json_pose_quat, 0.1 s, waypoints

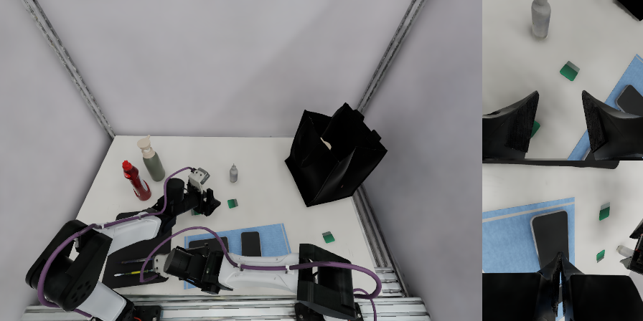R 179 100 71, 49 41 -77, 83 4 56, 0. L 365 66 89, 62 -66 -42, -64 -74 21, 60. Camera -49 -19 842, 62 -3 -79, -2 -100 2
{"right": {"position": [0.179, 0.100, 0.071], "rotation": [0.060, 0.604, 0.720, 0.337], "gripper": 0.000}, "left": {"position": [0.365, 0.066, 0.089], "rotation": [0.271, 0.807, -0.243, 0.465], "gripper": 0.060}}

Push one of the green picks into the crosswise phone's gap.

{"right": {"position": [0.179, 0.101, 0.072], "rotation": [0.056, 0.608, 0.718, 0.335]}, "left": {"position": [0.379, 0.032, 0.096], "rotation": [0.318, 0.724, -0.362, 0.494]}}
